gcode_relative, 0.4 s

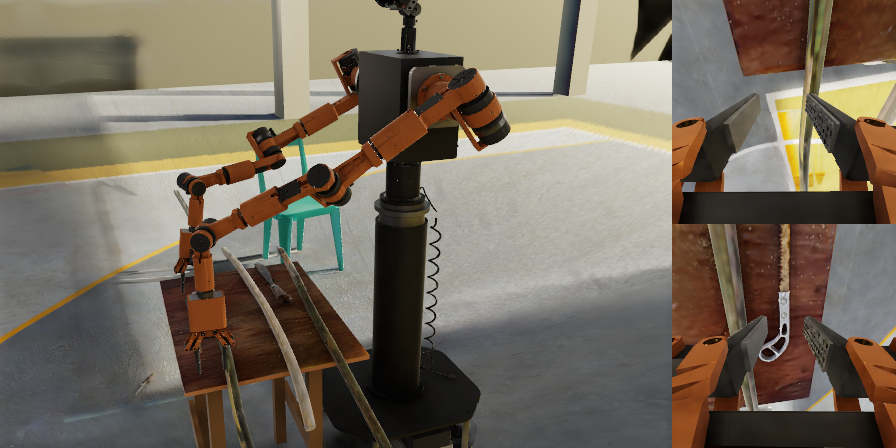R 603 -232 71, 14 -1 -99, 99 -2 14, 41. L 617 243 81, 0 1 -100, -100 9 0, 51. Base. Camera 773 1536 911, -33 -88 -34, -94 35 0

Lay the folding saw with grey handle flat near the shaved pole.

T1 G91 G1 X0.0 Y-1.4 Z-46.2 A0.0 B0.5 C-0.1 S42.8
T2 G91 G1 X0.0 Y0.0 Z0.0 A0.0 B0.0 C0.0 S52.8
